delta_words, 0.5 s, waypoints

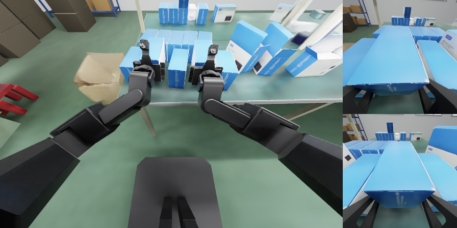R 145 285 394, 9 33 94, 100 -2 -9, 82. L -84 281 417, 10 32 94, 100 0 -10, 81. Base. Camera 382, 0 87 50, 100 0 0

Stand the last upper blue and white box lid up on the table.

R down 23 near 2 tipnear 1 close 17 L left 3 down 20 away 1 tipleft 1 close 17 B500500500
